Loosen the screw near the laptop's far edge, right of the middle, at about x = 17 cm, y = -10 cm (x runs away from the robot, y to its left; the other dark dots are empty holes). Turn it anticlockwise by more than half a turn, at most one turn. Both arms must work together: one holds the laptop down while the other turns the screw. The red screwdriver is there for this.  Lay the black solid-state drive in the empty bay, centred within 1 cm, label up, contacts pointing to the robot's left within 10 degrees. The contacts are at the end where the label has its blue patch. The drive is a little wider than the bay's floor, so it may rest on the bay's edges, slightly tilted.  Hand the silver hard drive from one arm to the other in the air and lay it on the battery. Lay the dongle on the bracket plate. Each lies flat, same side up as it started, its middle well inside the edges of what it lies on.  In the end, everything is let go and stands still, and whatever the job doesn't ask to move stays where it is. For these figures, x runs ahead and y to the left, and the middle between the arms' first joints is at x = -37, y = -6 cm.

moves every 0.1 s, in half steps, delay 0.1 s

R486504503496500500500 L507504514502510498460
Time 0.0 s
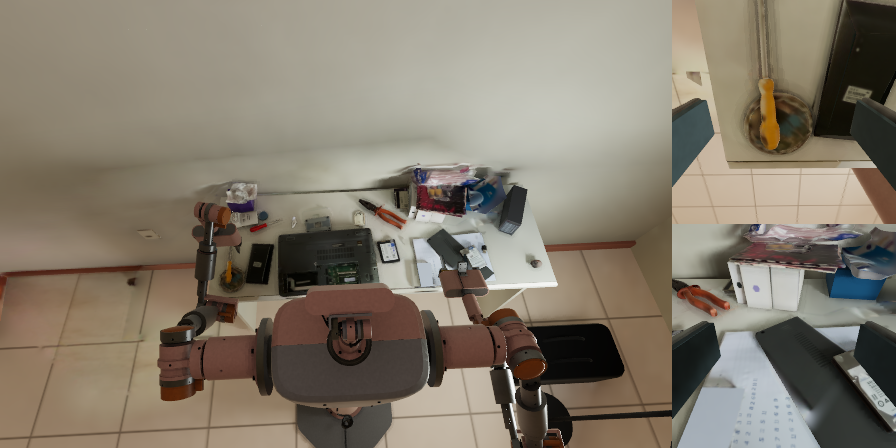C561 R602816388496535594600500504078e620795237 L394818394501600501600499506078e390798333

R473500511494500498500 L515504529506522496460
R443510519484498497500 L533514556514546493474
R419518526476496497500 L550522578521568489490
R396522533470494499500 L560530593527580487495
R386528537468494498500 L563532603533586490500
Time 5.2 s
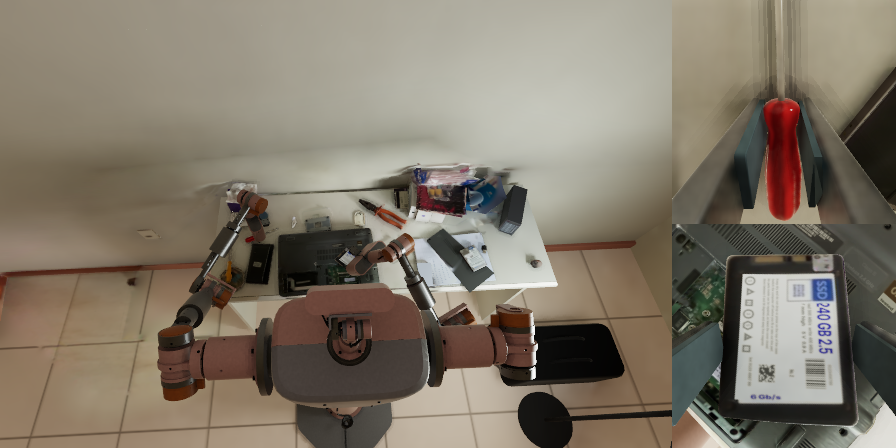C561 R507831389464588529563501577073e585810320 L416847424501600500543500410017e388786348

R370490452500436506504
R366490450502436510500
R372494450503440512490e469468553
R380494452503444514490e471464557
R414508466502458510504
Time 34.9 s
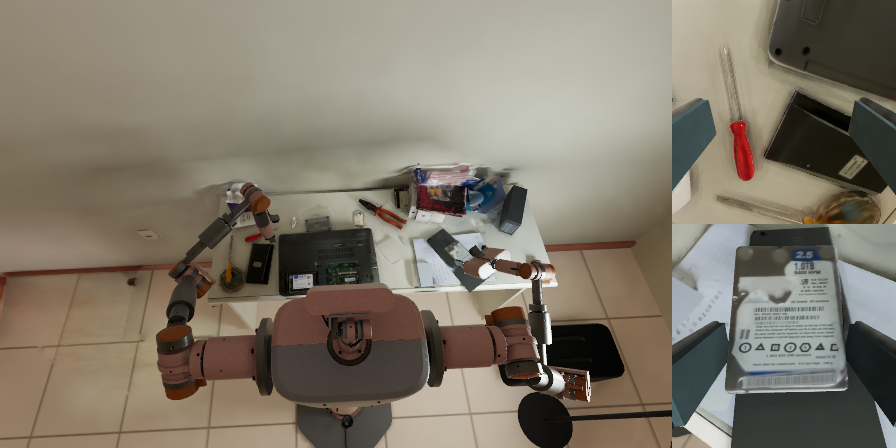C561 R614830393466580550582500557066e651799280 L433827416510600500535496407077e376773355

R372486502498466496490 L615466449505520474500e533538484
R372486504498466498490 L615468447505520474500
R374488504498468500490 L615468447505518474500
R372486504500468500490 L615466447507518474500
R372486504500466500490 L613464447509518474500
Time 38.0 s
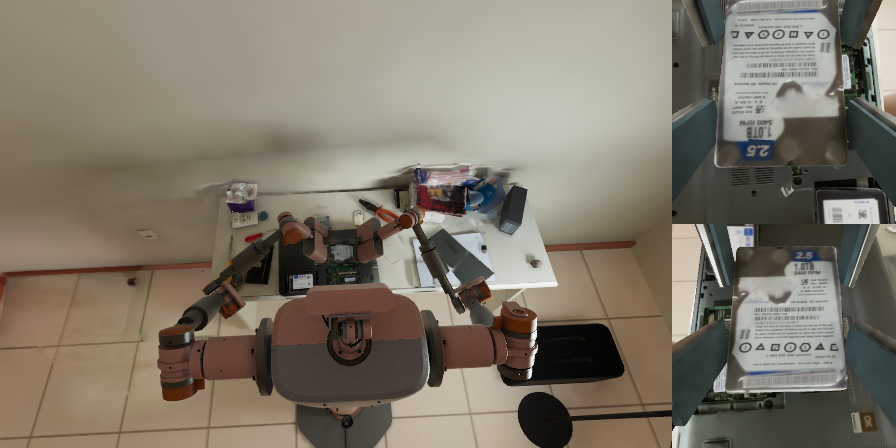C561 R504821394436577498498500600066e599802340 L493822393549587500503498400070e398790346

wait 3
R498500500502500500514
R498500500500500500512
R500500500500500500508
hold
hold
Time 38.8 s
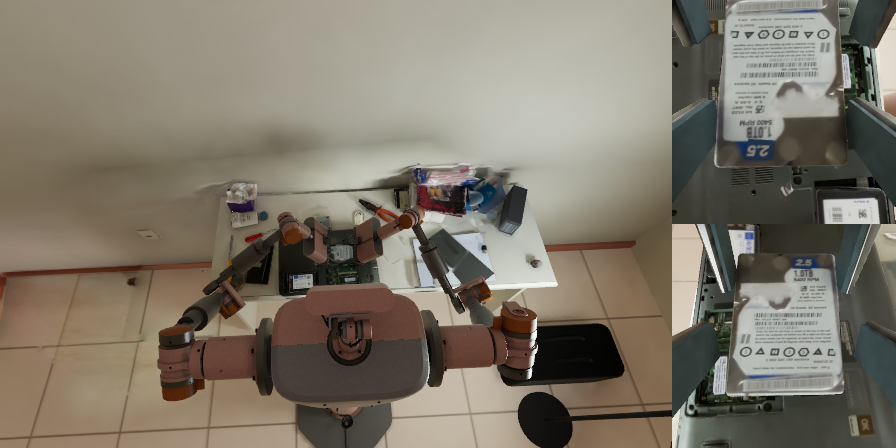C561 R504820394436577499497499600078e599802340 L493822393549587500503498400070e397790346

hold
R518494503 L484498499
R534486504 L466496498
R568482503500508498460 L428502499
R596484505500514496460 L400506497500502500490
R618498512498528492476 L372512500
R631510516496542490492 L360512501500504500490
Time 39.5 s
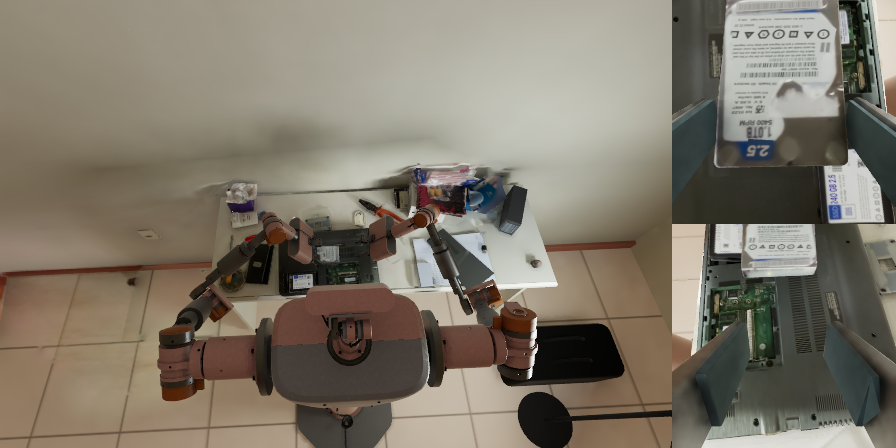C561 R518816394437578503504499600040e607803338 L477822392549587500502499400070e385791342

R635518516499548488500 L354514501
R635520516499548488500 L354514501500502498490e407494444
R633520516499548488500 L352516501500502498490e413492440
R633518516500550490500 L352518501500502500490
R633518516502550492500 L356518501500502500490
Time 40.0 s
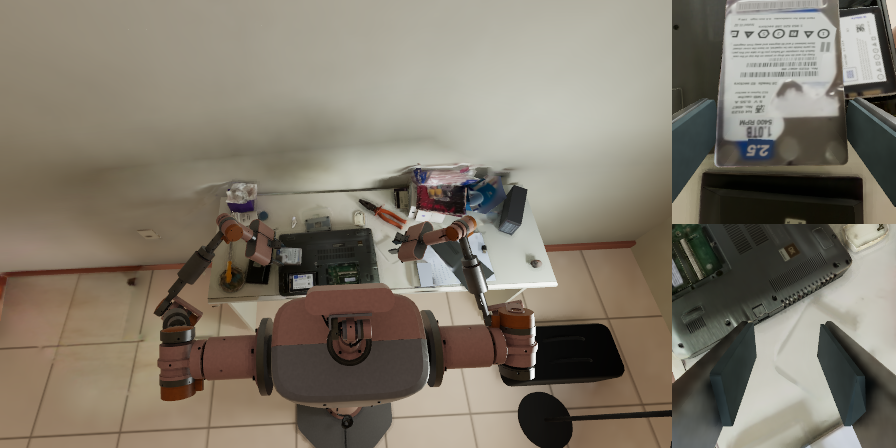C561 R551820399451583526546500589035e624806324 L441826392550587498497500400070e361789330

R633518514504550494500 L360518499498502498490
R635518514506550496500 L390522499
R636520512506552498500 L420528500
R636520512506552500500 L464534500
R634520512508550500500 L492536498e511518486
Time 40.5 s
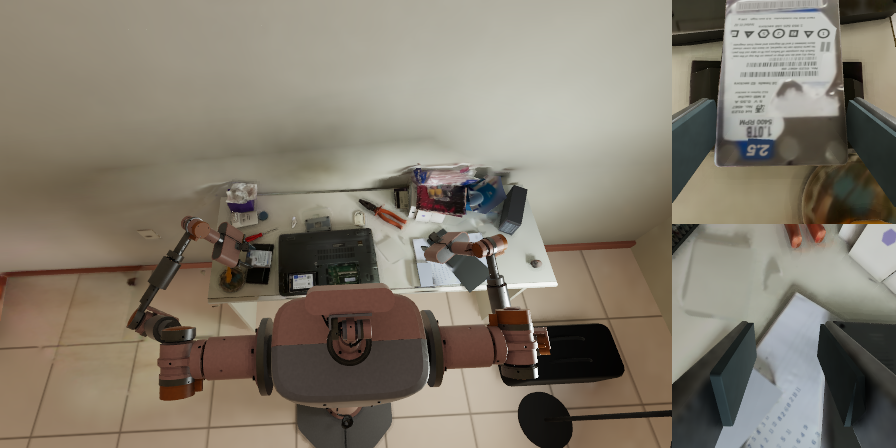C561 R585825403471583547581495559035e637806305 L414832392551586497495500400070e347784320

R636520512510550502500 L502522498e512516493
R636522510512548505500 L504506498
R634522510516548507500
R632522508516548507500
R630524508516548507500
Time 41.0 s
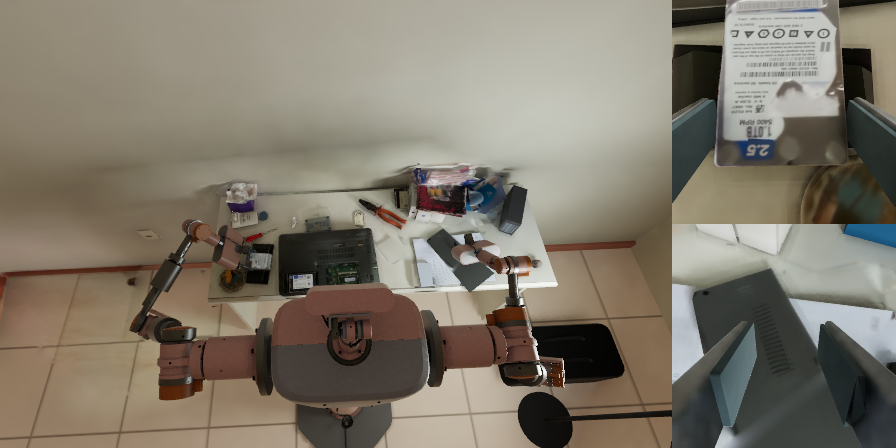C561 R619829407493575565598494517035e640806286 L414836392551586497495499400070e349786318

R626524510518546509500
R602528511514536507500e483502469
R576530510510526504500e487504485
R535528514504512502500
R507526514
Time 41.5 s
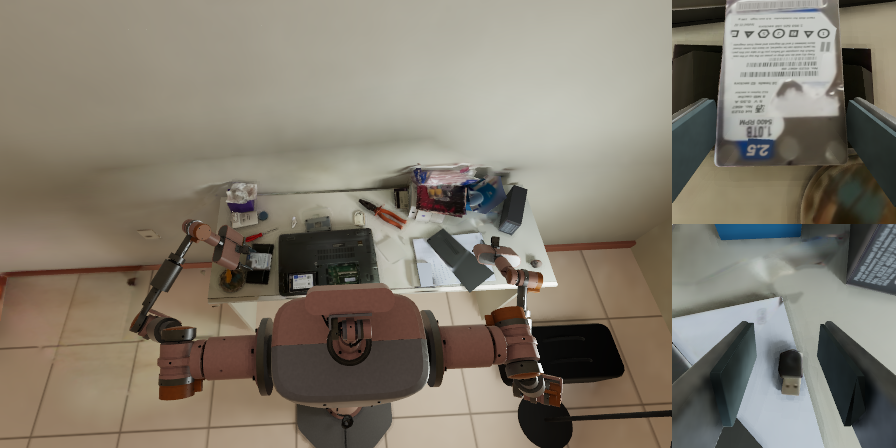C561 R645835411511567573599499485035e636806276 L414836392551586497495499400070e349786318

R498516510
R498504504
hold
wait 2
R498510496 L496506508502502502490
R498520492 L493510514502504502490
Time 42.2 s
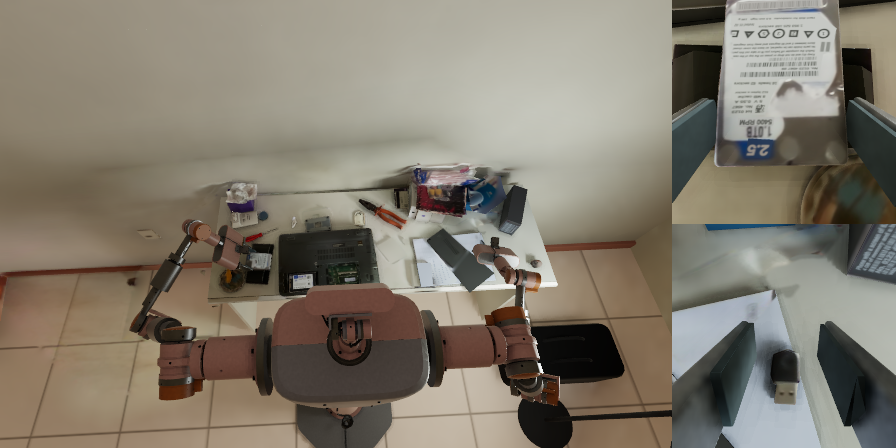C561 R645838412512567573599500484035e634807277 L414836392551586497495499400070e349786318

R496520494 L494516510
R496520496 L498520502
R498520498 L500514500
R500524498 L500506498
R500516498500500500464 L500500500500500502514
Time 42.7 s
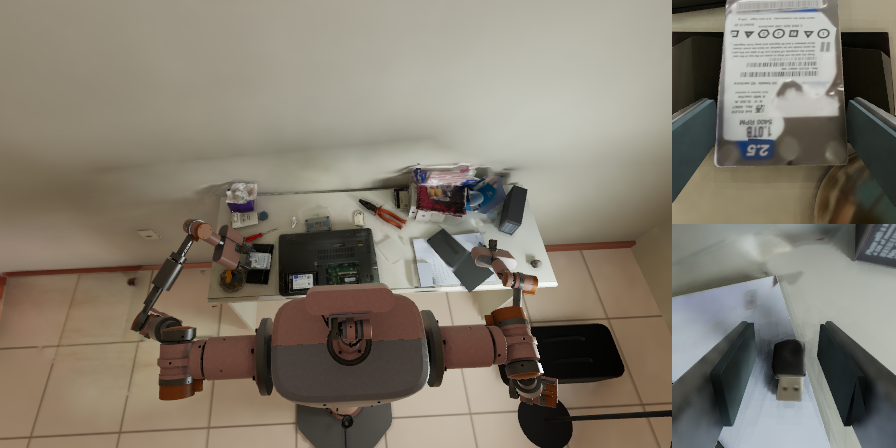C561 R644842411512567573599500484035e633807275 L413839393550586497494500400070e349786319

R498506500500500500464 L500500500500500502510
R500502500500500500483 L500500500500500500506
R502502498500500500483
R502502498498500500483
hold
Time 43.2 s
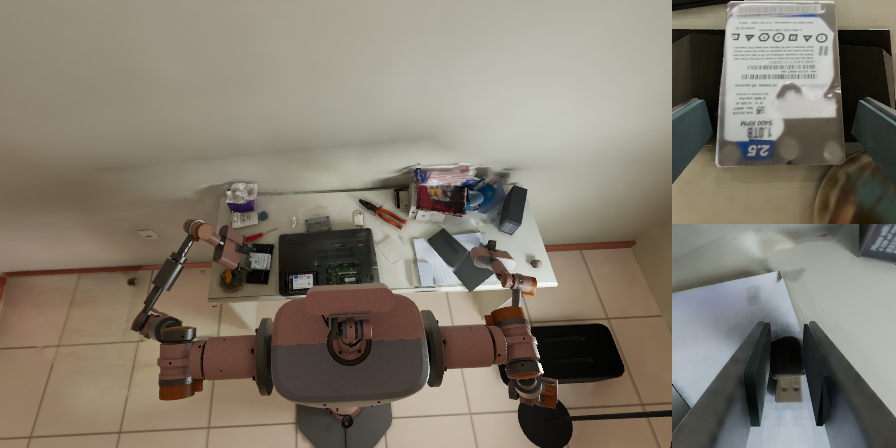C561 R644843412511566574599501484017e633807275 L413839393550587497494500400080e349786319

hold
hold
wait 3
R502480502 L498482502
R504460504 L496466504
R492446508 L492444504
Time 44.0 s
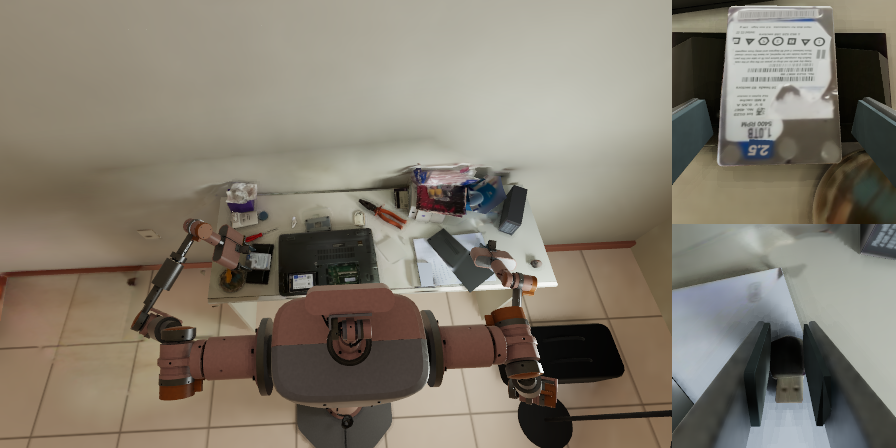C561 R644843411511568572599500484017e633808276 L413837393550587497494500400080e349785319

R484438509502496498490 L490430502
R439452513502490498490 L470442501
R401470515500484500490 L452460500
R373484520498480500490 L432466499
R363488524498478500490 L422466498
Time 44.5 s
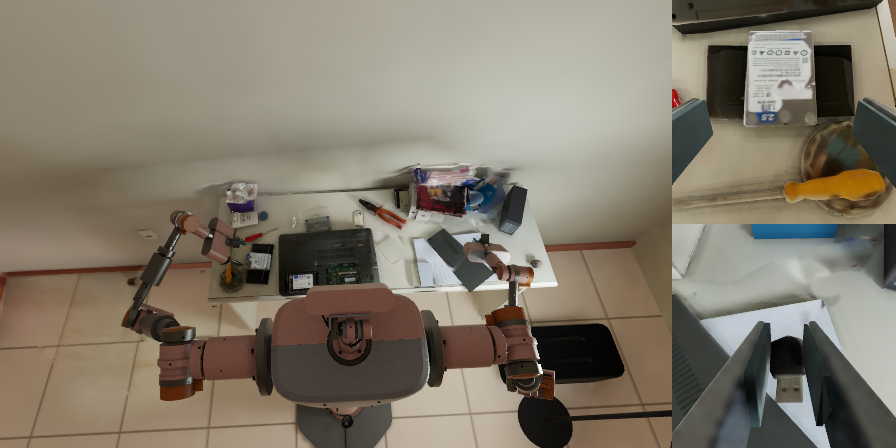C561 R631833413506569572600499492017e632809281 L406824393550587497493500400080e344780320

R359490525498476502490 L440474499
R359490523498478502490 L462484500e492492496
R361492523500478500490 L482492499e502502500
R361494523500476500490 L494498500
R359494523500476502490
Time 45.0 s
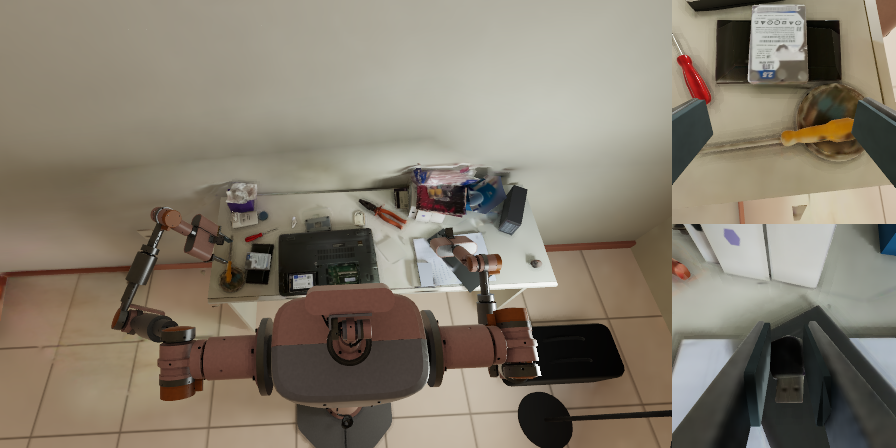C561 R596832418492571570599499512017e621813293 L395819393550587497494500400080e340776318

R359492523500478502490
R359490523500478502490
R357490523502476502490
R359490523502476502490
R359490523502478502490
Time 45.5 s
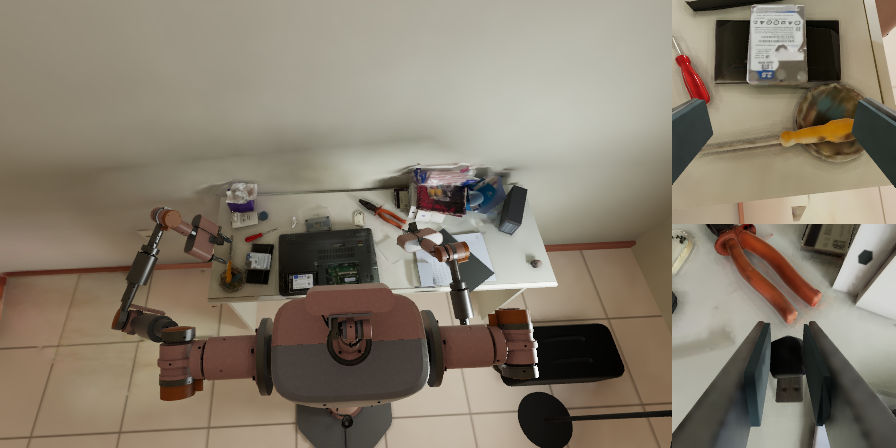C561 R562832423478572566595500531017e607814305 L395819393550587497494500400080e340776318

R359488523502478502490
R359488521502476502490
R359488521502476502490
R357488521504478502490
R357490521504478502490
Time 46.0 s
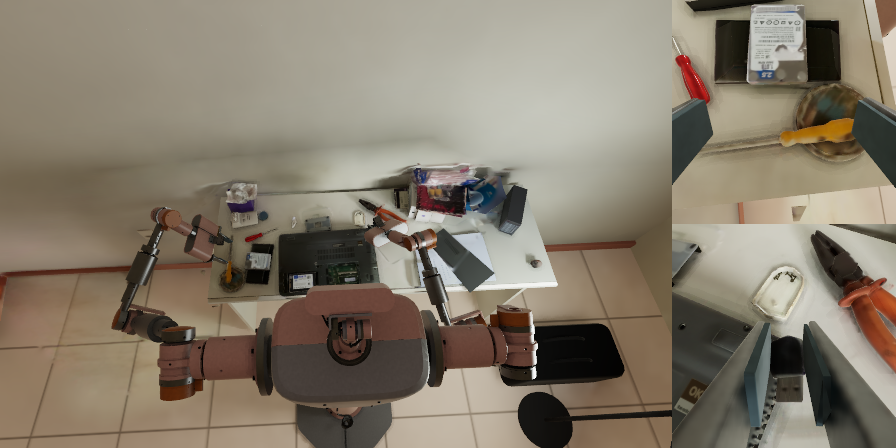C561 R527831429465571561587501550017e592811318 L395819393550587497494500400080e340776318

R357490521504478504490e459470564
R359490521504478504490e465466570
R361490521504476502490
R375498522504480502490
R389506523504484502490
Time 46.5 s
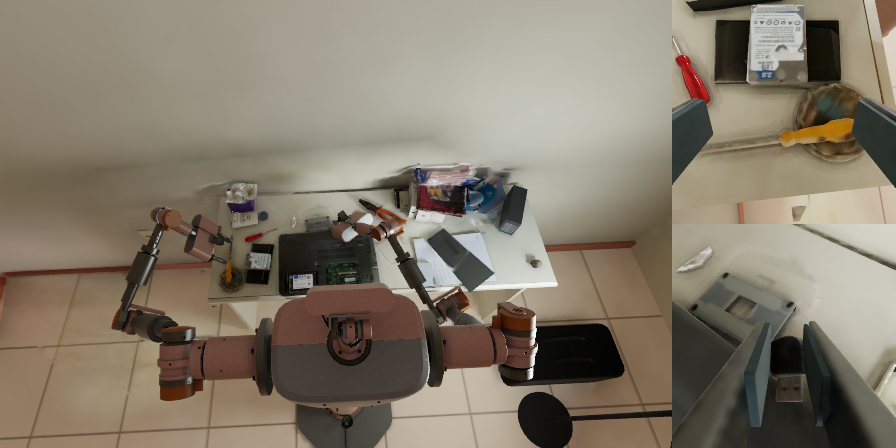C561 R492831434452569555576501565017e580804333 L395819393550587497494500400080e340776318

R421522522502490502490e480466549
R449532524e496472544
R473532521
R483528515
R490512508
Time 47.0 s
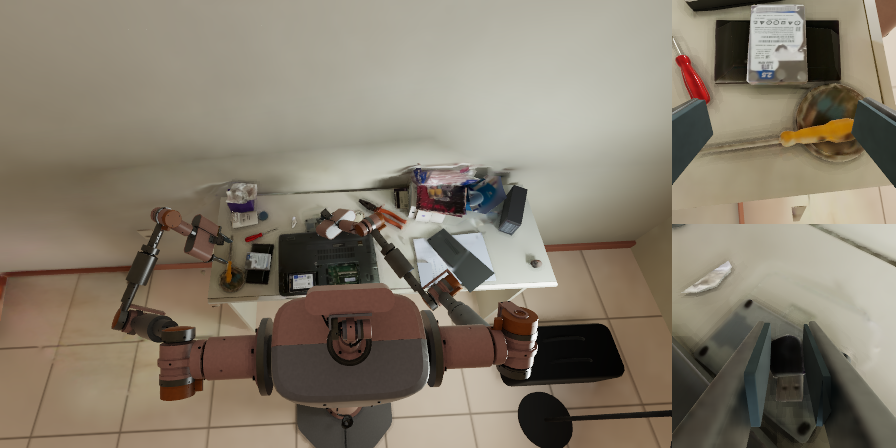C561 R478838439448568553572501570017e574797342 L395819393550587497494500400080e340776318

R494500504e505494512
R498496502e508496510
R498494502
R500496502
R500496502
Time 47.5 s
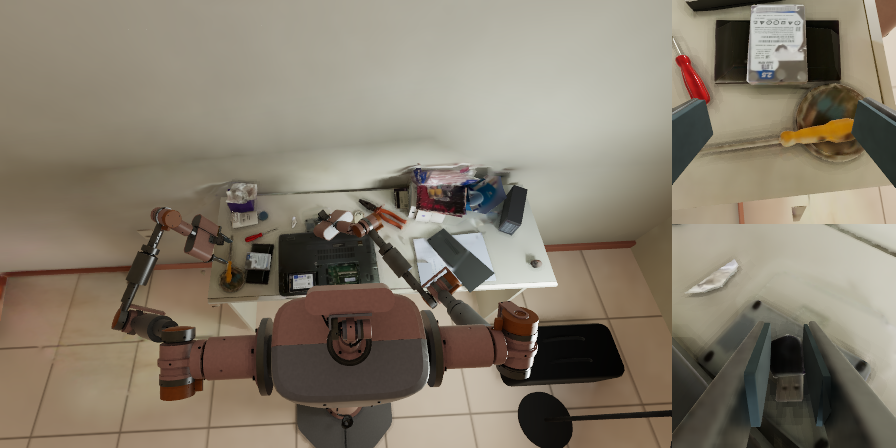C561 R476839439448567552571501570017e574796343 L395819393550587497494500400080e340776318

R498496502
hold
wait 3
R510510504500506500490
R518520511500512500490
R512518509500508498490
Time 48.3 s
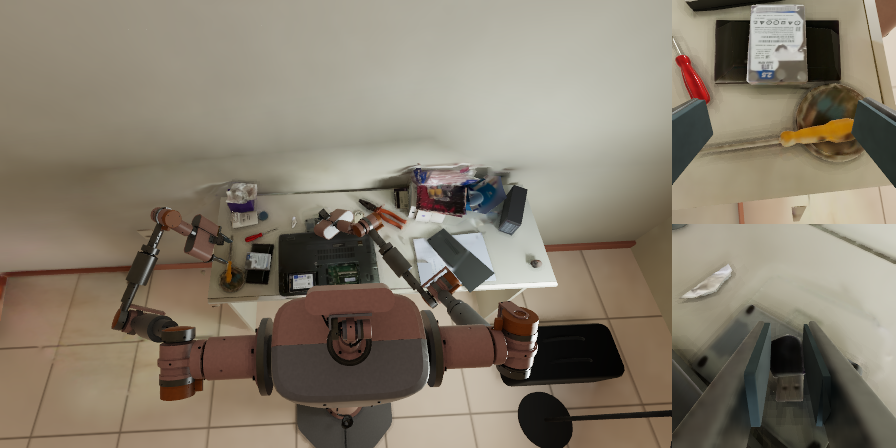C561 R477839441449567554573501568017e574796343 L395819393550587497494500400080e340776318

R502518500e514498511
R498508498500500500514e515496513
R500504498502498500513
R502502500500500500506
hold
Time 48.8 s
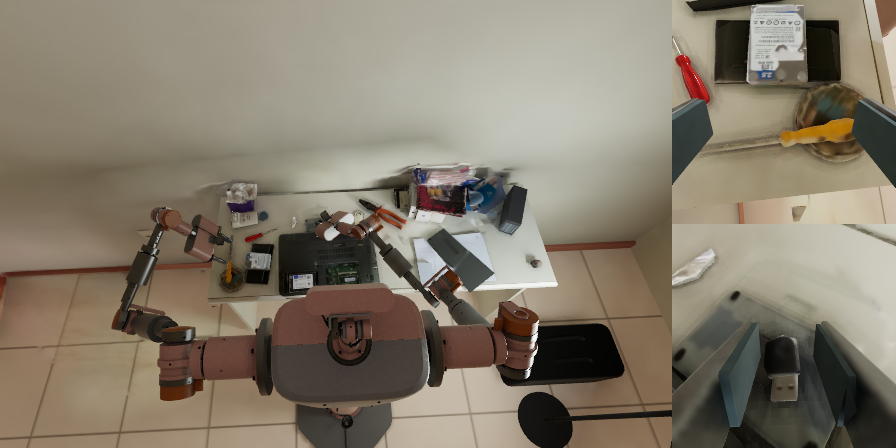C561 R478842441450567555575501566030e576796344 L395819393550587497494500400080e340776318

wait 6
R506488498
R514478497
R523458485
R531444475
R544438458e560516497
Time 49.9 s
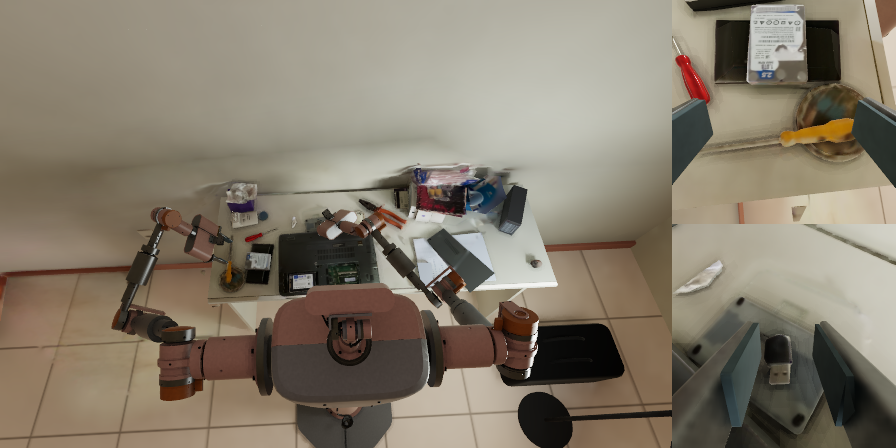C561 R481836439450567555575501566029e579798343 L395819393550587497494500400080e340776318

R555440447e572520493
R559448447
R552454450
R536468466
R523478477
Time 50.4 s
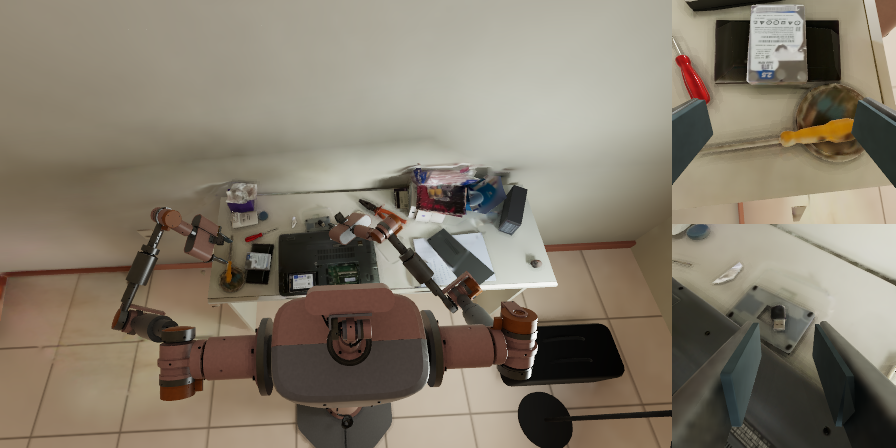C561 R493822427450567555575501566029e592802341 L395819393550587497494500400080e340776318

R512490491
R504498498
hold
hold
hold
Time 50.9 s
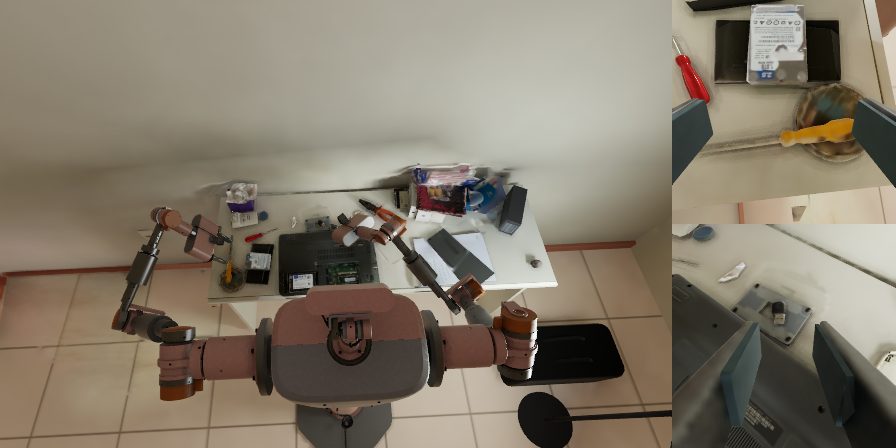C561 R495820424450567555575501567029e594802340 L395819393550587497494500400080e340776318

hold
hold
hold
hold
hold
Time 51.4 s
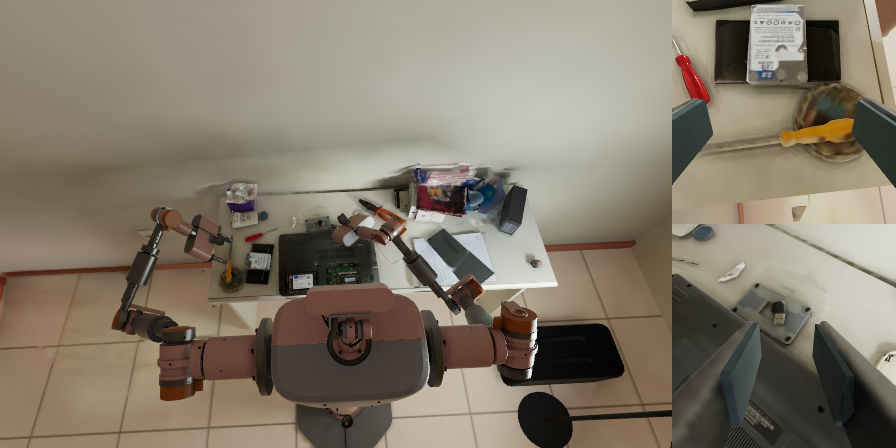C561 R495820424450567555575501566029e594802340 L395819393550587497494500400080e340776318

hold
hold
hold
hold
hold
